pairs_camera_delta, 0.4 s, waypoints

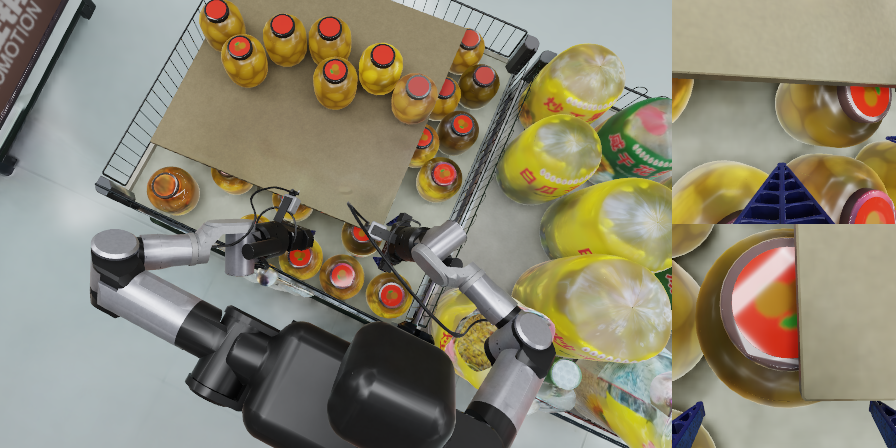R 133 50 1266, -42 -2 91, 39 -91 16, 103. L -64 22 1208, 55 -14 82, 82 27 -50, 0. Camera 1367, 0 -17 -99

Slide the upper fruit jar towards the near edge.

R: position x=+2 y=-1 z=+2 rotation rx=-0.1 ry=+0.1 rz=-0.1 | L: position x=+5 y=-1 z=+6 rotation rx=+0.1 ry=-0.1 rz=+0.0
